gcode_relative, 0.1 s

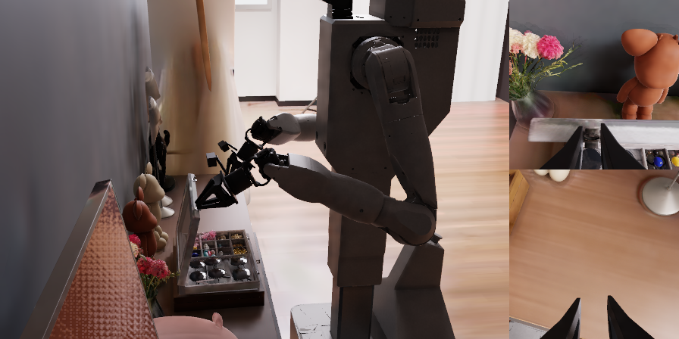R 429 -129 159, 59 17 -79, 27 -96 -1, 22. L 534 359 281, 87 5 -49, 6 -100 0, 14. Camera 541 1799 900, -10 -93 -34, -99 10 0

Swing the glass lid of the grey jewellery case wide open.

T1 G91 G1 X0.0 Y0.0 Z0.0 A0.0 B0.0 C0.0 S21.9
T2 G91 G1 X8.3 Y0.4 Z0.9 A0.0 B0.1 C-0.2 S9.6
